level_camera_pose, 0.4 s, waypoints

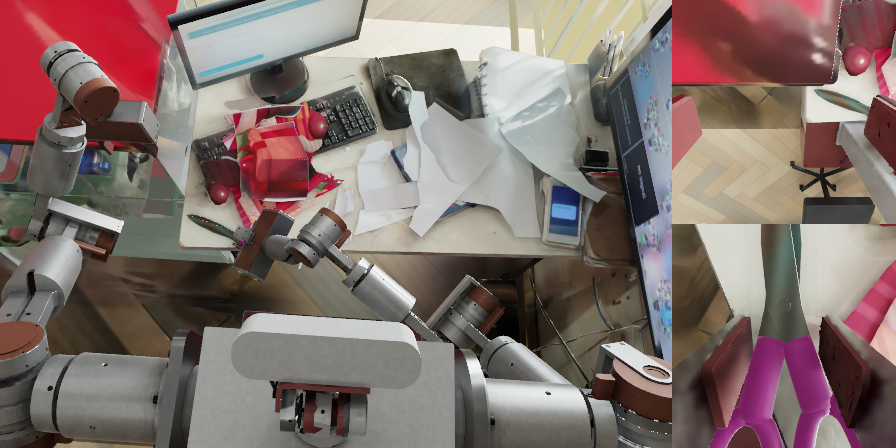R -202 1217 385, -53 77 35, 44 -10 89, 34. L -398 990 504, 0 100 2, 100 0 -7, 84. Camera 1236, 2 94 33, 100 -2 0
R450804346447577535544490589034 L400747376500600502600500493084

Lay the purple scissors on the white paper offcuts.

R451800346447577535544490589000 L400748375500600502600500493084
